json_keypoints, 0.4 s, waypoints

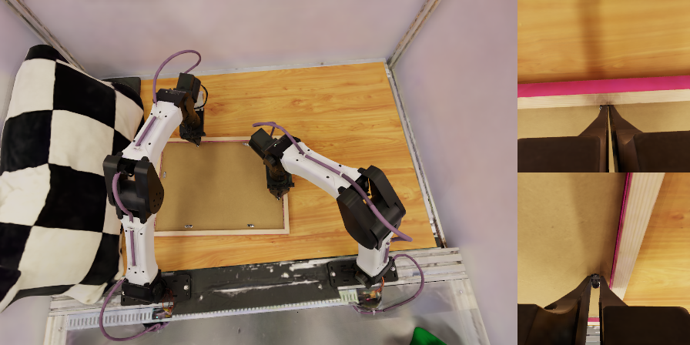R 258 -80 24, -3 0 -100, -2 -100 0, 7. L 464 175 30, 18 -1 -98, -8 -100 0, 0. Camera 59 -8 844, 32 -2 -95, -8 -100 -1
{"right": {"points": [260.9, -79.5, 144.2, 258.0, -66.3, 24.2, 257.4, -93.4, 24.3]}, "left": {"points": [441.5, 176.8, 148.1, 462.8, 165.3, 30.1, 464.4, 185.3, 30.2]}}

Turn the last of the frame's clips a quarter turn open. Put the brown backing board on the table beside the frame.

{"right": {"points": [261.0, -77.4, 137.2, 260.0, -68.7, 17.1, 259.4, -88.7, 17.3]}, "left": {"points": [440.2, 169.5, 139.1, 459.1, 159.3, 20.6, 466.2, 178.0, 21.8]}}
